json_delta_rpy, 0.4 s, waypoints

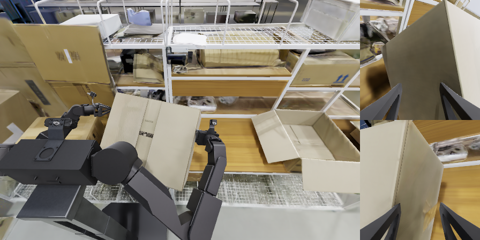R 267 -528 384, 88 27 -39, 16 -94 -29, 55. L 444 24 384, 44 -83 -34, -73 -55 41, 55. Camera -268 -427 1014, 70 2 -71, 2 -100 -1

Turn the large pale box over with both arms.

{"right": {"position": {"x": 51.4, "y": -2.4, "z": -17.4}, "rotation": {"roll": 0.8, "pitch": 5.6, "yaw": 3.2}, "grip": 0.57}, "left": {"position": {"x": 34.5, "y": -14.1, "z": -18.6}, "rotation": {"roll": 1.3, "pitch": -1.1, "yaw": 1.4}, "grip": 0.57}}
